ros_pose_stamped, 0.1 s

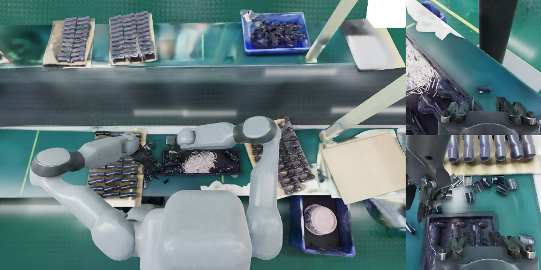R 394 167 63, 0 42 -91, 100 1 0, 30. L 270 210 51, -42 -43 -80, -71 70 -1, 38. Camera 74 -41 1285, 33 1 -94, 0 -100 -1
right_pose: {position: {x: 0.3938, y: 0.1671, z: 0.0629}, orientation: {x: -0.689, y: -0.692, z: -0.151, w: 0.154}}
right_gripper: {position: 0.0298}
left_pose: {position: {x: 0.2697, y: 0.2102, z: 0.0510}, orientation: {x: 0.366, y: -0.875, z: 0.125, w: 0.292}}
left_gripper: {position: 0.0383}

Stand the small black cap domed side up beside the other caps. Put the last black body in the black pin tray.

right_pose: {position: {x: 0.3928, y: 0.1683, z: 0.0641}, orientation: {x: -0.689, y: -0.692, z: -0.151, w: 0.155}}
right_gripper: {position: 0.0308}
left_pose: {position: {x: 0.2653, y: 0.2060, z: 0.0453}, orientation: {x: 0.367, y: -0.874, z: 0.125, w: 0.292}}
left_gripper: {position: 0.0390}
